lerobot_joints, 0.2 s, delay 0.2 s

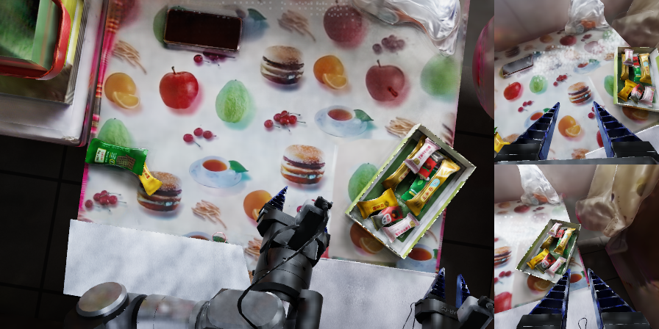R joints -21 -76 88 -144 38 86 25, 255 -299 144, 79 -17 -59, -21 -98 0, 33. L joints -29 21 -59 -127 -13 94 40, 356 5 173, 73 -15 -67, -30 -95 -11, 63. Camera 363 105 1084, 4 1 -100, 15 -99 0
{"right_j1.pos": -20.6, "right_j2.pos": -76.2, "right_j3.pos": 88.0, "right_j4.pos": -144.4, "right_j5.pos": 37.7, "right_j6.pos": 86.5, "right_j7.pos": 24.9, "right_grip.pos": 32, "left_j1.pos": -29.3, "left_j2.pos": 21.4, "left_j3.pos": -58.6, "left_j4.pos": -127.1, "left_j5.pos": -13.4, "left_j6.pos": 94.2, "left_j7.pos": 40.4, "left_grip.pos": 61}

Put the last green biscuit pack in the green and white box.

{"right_j1.pos": -20.6, "right_j2.pos": -76.2, "right_j3.pos": 88.0, "right_j4.pos": -144.4, "right_j5.pos": 37.7, "right_j6.pos": 86.5, "right_j7.pos": 24.9, "right_grip.pos": 32, "left_j1.pos": -26.6, "left_j2.pos": 20.5, "left_j3.pos": -56.2, "left_j4.pos": -127.0, "left_j5.pos": -16.6, "left_j6.pos": 99.2, "left_j7.pos": 36.3, "left_grip.pos": 61}
